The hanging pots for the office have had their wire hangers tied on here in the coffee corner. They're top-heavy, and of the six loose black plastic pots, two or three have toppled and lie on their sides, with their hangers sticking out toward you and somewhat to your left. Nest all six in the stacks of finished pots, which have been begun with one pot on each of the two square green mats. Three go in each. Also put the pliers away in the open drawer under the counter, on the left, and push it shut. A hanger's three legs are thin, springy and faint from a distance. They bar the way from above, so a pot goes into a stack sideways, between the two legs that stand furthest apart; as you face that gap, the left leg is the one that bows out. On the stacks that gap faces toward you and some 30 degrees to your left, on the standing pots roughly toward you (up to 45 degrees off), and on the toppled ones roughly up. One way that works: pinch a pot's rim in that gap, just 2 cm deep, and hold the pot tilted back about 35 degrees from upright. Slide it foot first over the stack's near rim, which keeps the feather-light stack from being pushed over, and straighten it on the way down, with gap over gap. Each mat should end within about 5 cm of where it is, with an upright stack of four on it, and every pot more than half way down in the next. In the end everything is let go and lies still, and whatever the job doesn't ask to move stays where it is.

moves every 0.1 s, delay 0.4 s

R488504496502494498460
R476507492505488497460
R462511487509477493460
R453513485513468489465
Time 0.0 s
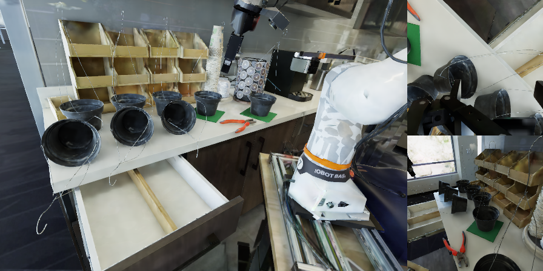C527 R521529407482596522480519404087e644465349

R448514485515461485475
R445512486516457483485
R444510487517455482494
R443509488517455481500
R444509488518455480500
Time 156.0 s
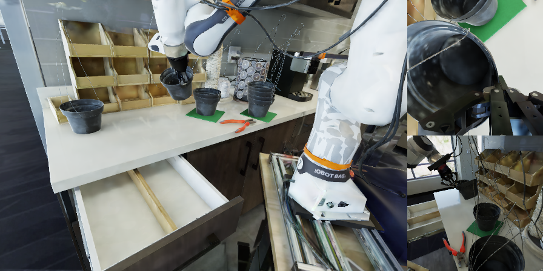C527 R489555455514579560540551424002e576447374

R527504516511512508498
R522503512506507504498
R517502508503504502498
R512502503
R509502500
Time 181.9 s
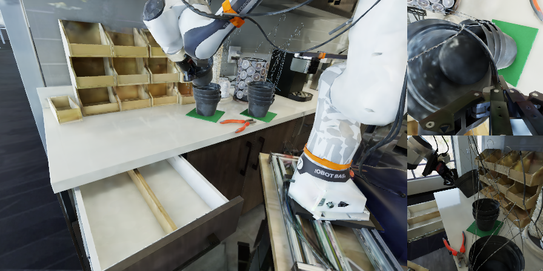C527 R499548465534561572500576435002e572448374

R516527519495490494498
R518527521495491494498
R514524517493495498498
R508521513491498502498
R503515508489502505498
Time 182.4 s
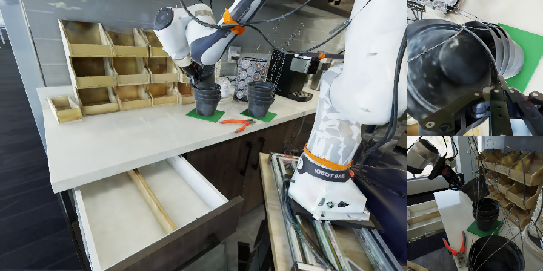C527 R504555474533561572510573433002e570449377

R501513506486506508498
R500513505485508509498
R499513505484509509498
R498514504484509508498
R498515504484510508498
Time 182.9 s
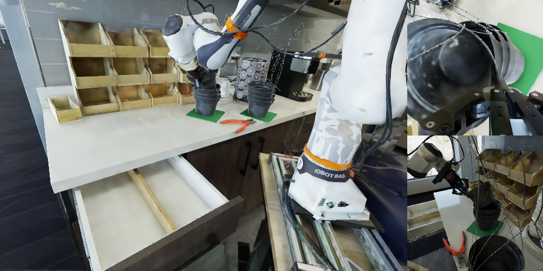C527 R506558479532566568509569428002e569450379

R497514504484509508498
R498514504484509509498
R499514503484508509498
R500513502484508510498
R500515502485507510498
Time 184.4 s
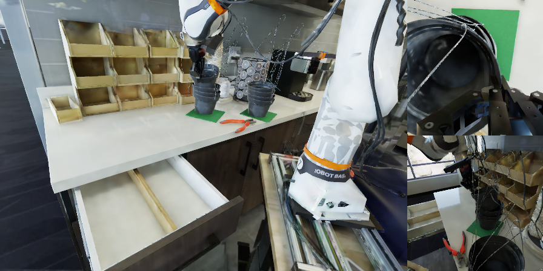C527 R503556486517594529468533411005e568452385

R505528498492507503495
R505526498493506502495
R503520498495505502495
R501515497496503502496
R501512496496502502497
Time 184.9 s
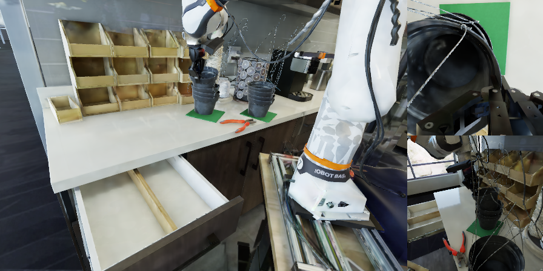C527 R502559487513597521461525412005e566453387

R501511495497501501497
R501510495497501501497
R501510495497501501498
R501508496
R501504498
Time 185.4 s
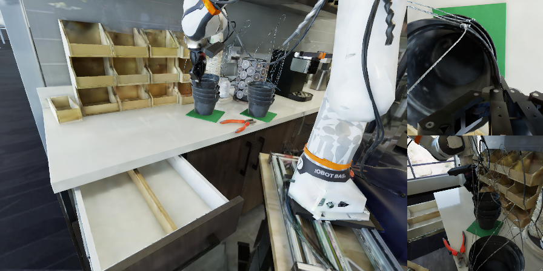C527 R502562487513597519457523412003e564454389

hold
R501498499
R501498499
R501498499
R501498499
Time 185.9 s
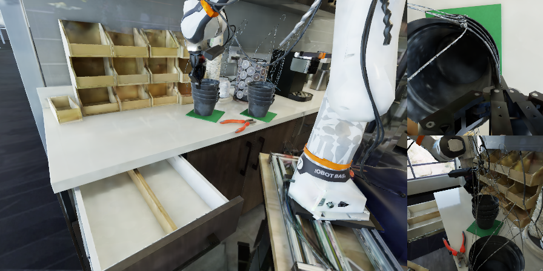C527 R502565486513598516456520412002e564454389

R501498499
R501498499
R501498499
R501498499
R501498499
R500498499
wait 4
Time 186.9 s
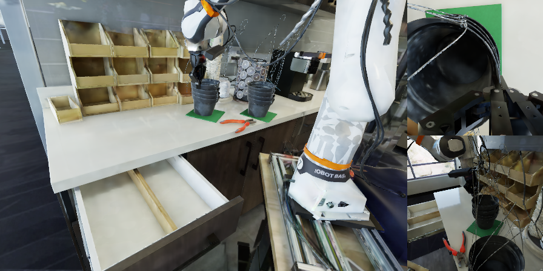C527 R502565486512598516456520412002e564454389

hold
R499499500500500500538
R498499501500500500538
R498499501500500500535
R498500501500500500526
R498500501500500500516
R498500501500500500508
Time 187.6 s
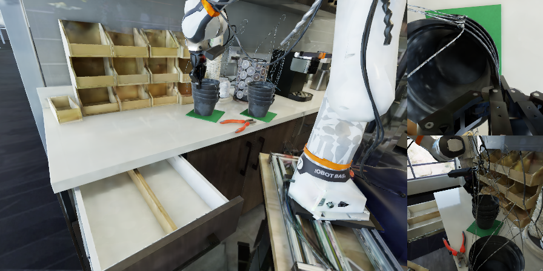C527 R503565486512598516456520412018e564454389

hold
hold
hold
hold
hold
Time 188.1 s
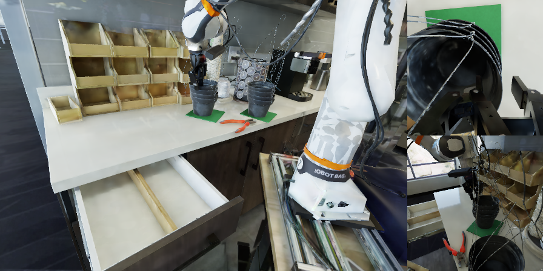C527 R503565486512598516456520412040e564454389

hold
R497486497
R494472493501500499500
R486459474506500496500
R480451457511500493500
R493468444510495497500
R509490439505489501500
R547518450499484506500
R575536464496481509500
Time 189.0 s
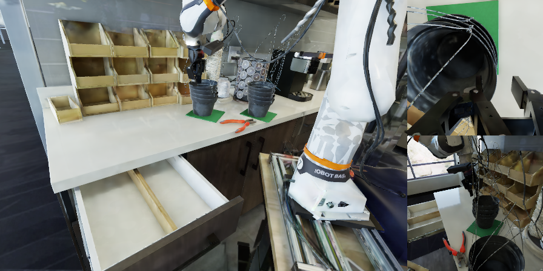C527 R498556482513597519458523412040e568452386

R593546473495480509500
R599549475495480509500
R596548476494480508500
R590547477494481507500
R584546489494481505500
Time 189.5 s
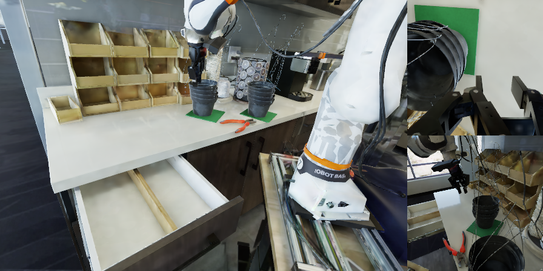C527 R507560467505598521473522406040e581447378

R579546501495482503500
R560541522496485499500
R543536539497487496500
R520531543498490494500
R505528543500493493500
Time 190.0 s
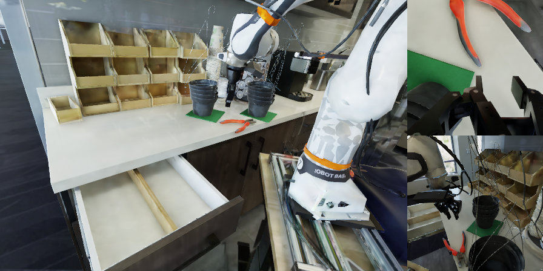C527 R542578464496599513494512401040e594446376

R499521533501495493500
R499516522502497494500
R501510514502498495500
R501505508502499497500
R501502506
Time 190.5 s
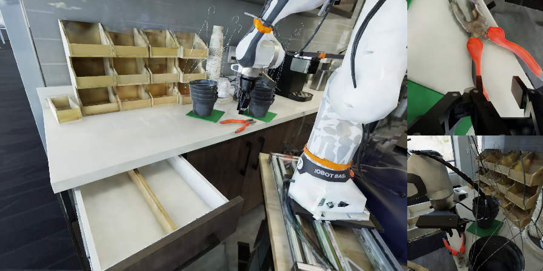C527 R553587474495600507504507400040e587447383

R500501505
R501502504
R501502503
R501502502
hold
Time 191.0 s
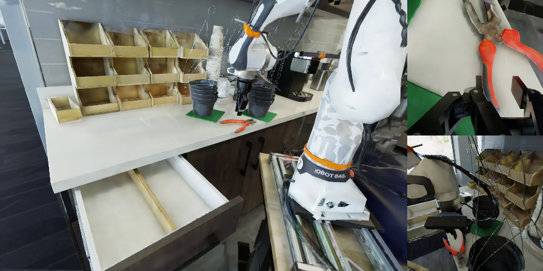C527 R552589477499600508506508401040e580449386

hold
hold
hold
hold
R500502499
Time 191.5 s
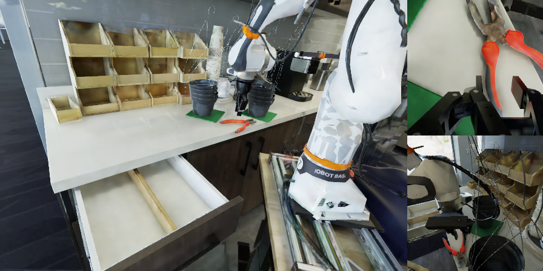C527 R553589477500600509506509401040e578449387

R499505499
R499508499
R499511499
R499509499
R498510499
R498510499
R497511500
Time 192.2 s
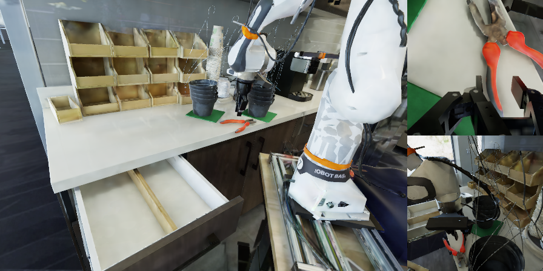C527 R553590478499600509506509401040e577450387

R498512500
R499511501
R500511501
R501511502
R501511502
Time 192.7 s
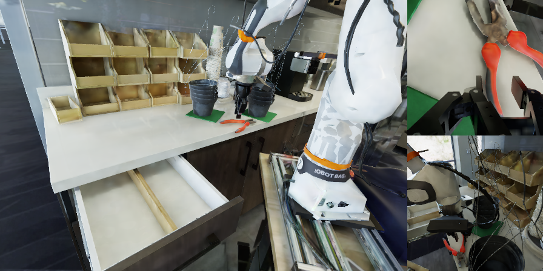C527 R552594477500600509506509401040e574451388

R501511502
R501512502
R500512502
R500512503
R500512503
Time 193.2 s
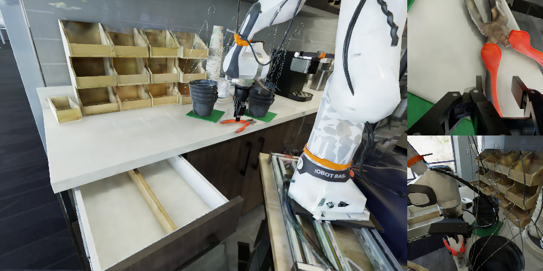C527 R552597477500600509507509401040e570452390

R500512503
R500510502
R500509502
R500508502
R500507502
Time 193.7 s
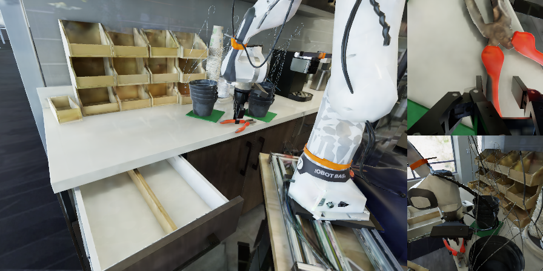C527 R552601478500600509507509401040e567454392

R500508501
R500500500
R500500500
hold
hold
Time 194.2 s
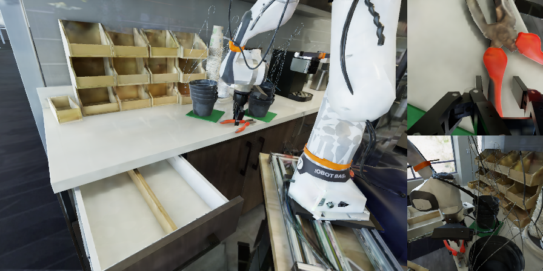C527 R552603478500600509507509401040e565455394

R500500499500500500460
R500500499500500500460
R500500499500500500463
R501501499500500500473
R501501498499500500481
R501501497499500500483
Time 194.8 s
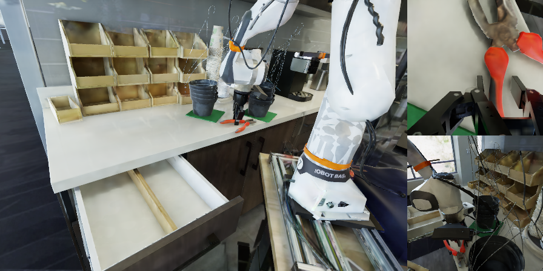C527 R552602479499600510507510401028e566455394

R501501497499500499483
R501501497499500499483
R501501497
R501501497
R501501497
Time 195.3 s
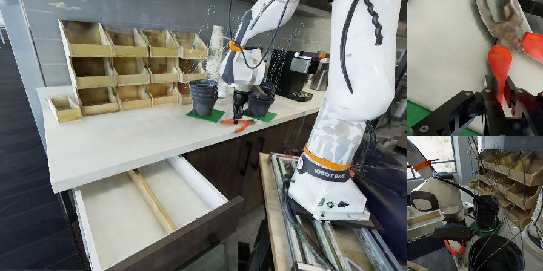C527 R552602479499599510507510401018e566455394

R501501497
R501501497
R501501497
R501501497
R501501497
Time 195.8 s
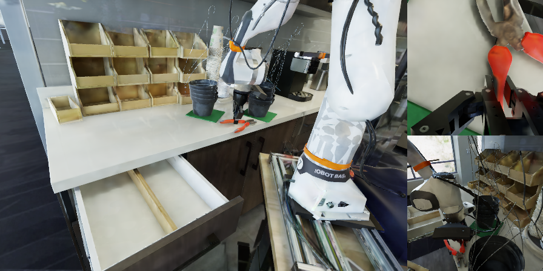C527 R552602479500599510507510401018e566455394

R501501497
R501501497
R501501497
R501501497
R499491489498497500490
R498480481498494500490
R492472458496489499490
R483465440496485500490
R471463423495481502490
R463465411494478505490
R460470405493477506490
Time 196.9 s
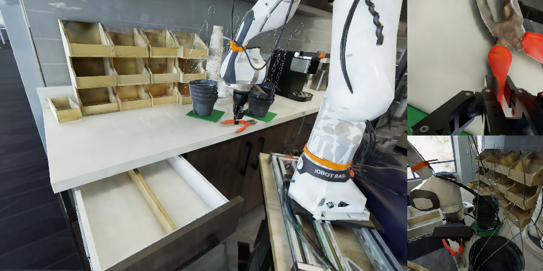C527 R553602475504600506512506401018e570453391

R459475404493476507490
R456481405493476507490
R454486407493476507490
R452491409494475507490
R451495411495475508490
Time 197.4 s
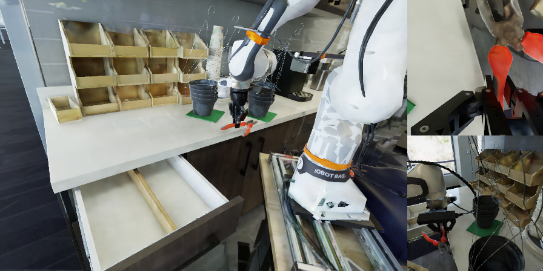C527 R545595445509600498538495408018e586447381

R448499413495474508490
R444502414495475509490
R440505420496475511490
R438507426497474512490
R438511436499474512490
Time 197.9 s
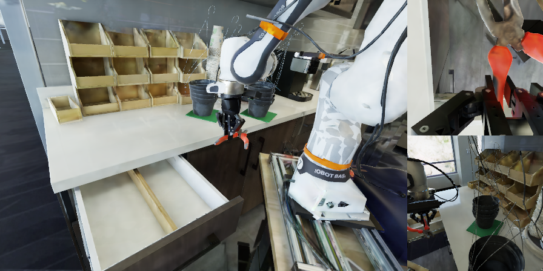C527 R530595409509599492568488427018e594445375

R438515443501474511490
R436518454504473511490
R432520462506472511490
R432527473509473511490
R433533481511473511490
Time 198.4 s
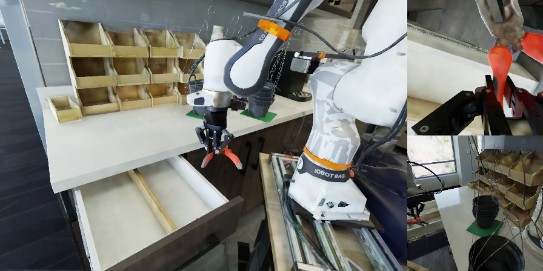C527 R515598383503599490586493450018e586446372

R446539492510479509490
R458542499509484507490
R470541504506490506490
R476538508504495505490
R479536510503497505490e452529502
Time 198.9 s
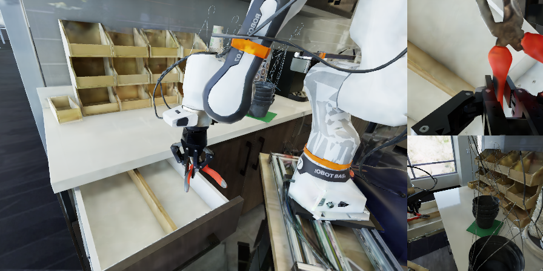C527 R498607370496600497598504480018e566450364

R479534509502499505490
R480533508502499505490
R481532507502499505490
R482529507502499505490
R482526508503500505490
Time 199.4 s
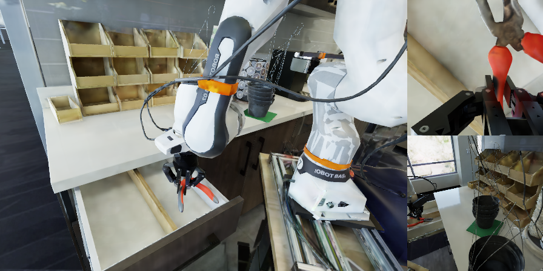C527 R495622370495600499599505487018e547460360

R483522508503500505490
R483518508503500505490
R484514507503499505490
R485511508503499505490
R485506509503499505490
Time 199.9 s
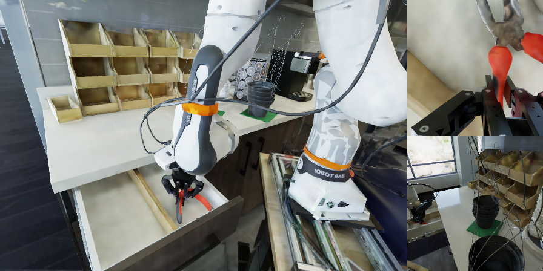C527 R494634370495600499599504488018e536468365

R486501509504499505490
R486499509504499505490
R486499509504499505490
R486499509504499505490
R486499509504499505490
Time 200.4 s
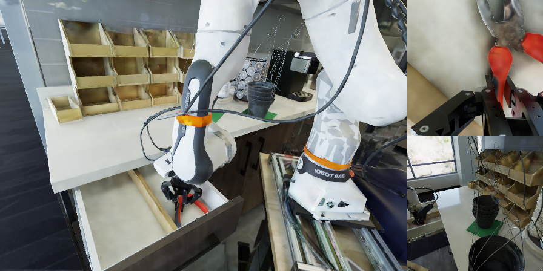C527 R494639369495600498599505487018e531473368

R489499507503499504490
R493498505
R496498503
R496498502
R498498501
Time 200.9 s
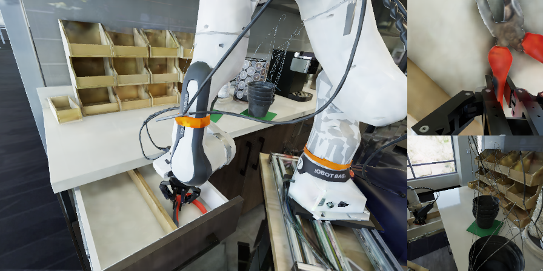C527 R491639371492600501599508488018e531474368

hold
hold
hold
hold
hold
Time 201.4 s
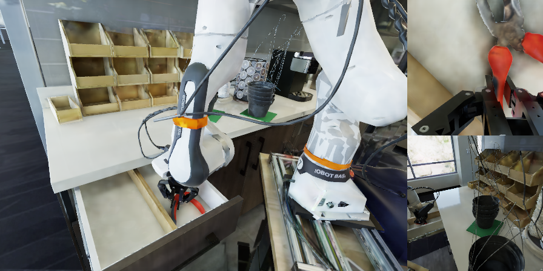C527 R490639372490600502599510489018e530475368

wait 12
R500500499500500500514
R501501497500500500514
R500487498500501500514
R501473499500501500506
R503454498500498499500
R506440495499495498500
R514440482500480495500
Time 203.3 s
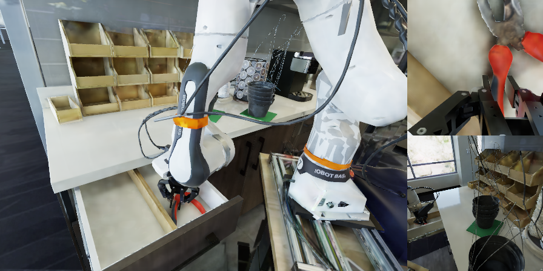C527 R490638371490600502599510489032e532472367

R523445469500467494500
R531456461500457492500e562461491
R537465460501452491500e556468502
R535472453501455491500
R531476446502460492500
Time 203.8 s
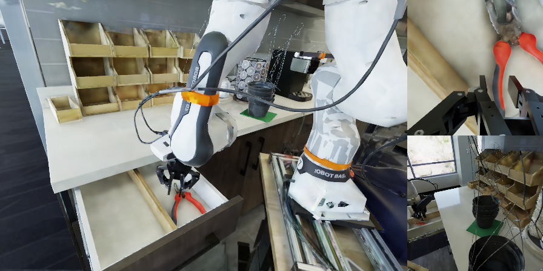C527 R489621370491600501600509503032e545461360

R520483432502473495500
R512491423502484497500
R507497418502493497500
R503502416502497497500
R496514424503500498500
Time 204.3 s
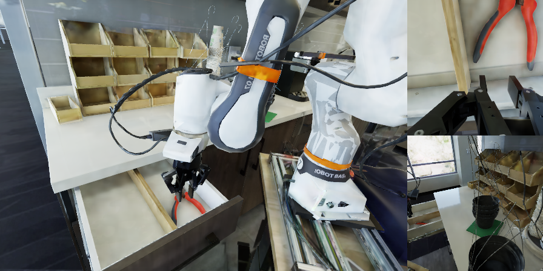C527 R500609347498600499583502555031e562451356

R489527433505501499500
R484546457507501500500
R480560476508501500500
R476562495508501502500e446542457
R473558508508501503500e451542463
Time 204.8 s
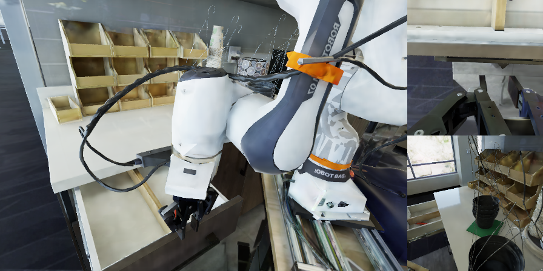C527 R502607319498600497580503559031e564452350

R474544514507501503500
R475531515506501502500
R477520514504501501500
R479514513503500501500
R481512514503500501500
